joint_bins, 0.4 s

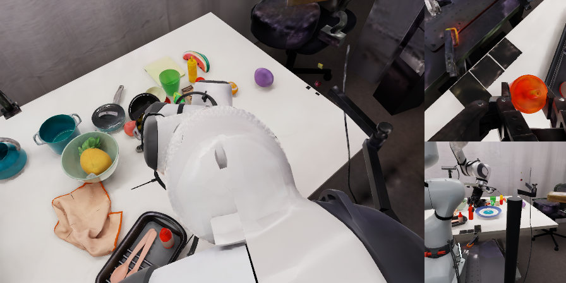R joints 21 10 -48 -131 17 104 6, 346 -122 131, -41 41 -82, 71 71 1, 33. Camera 142 11 857, 43 -34 -83, -63 -78 -1

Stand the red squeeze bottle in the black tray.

140 116 139 117 134 132 147 0
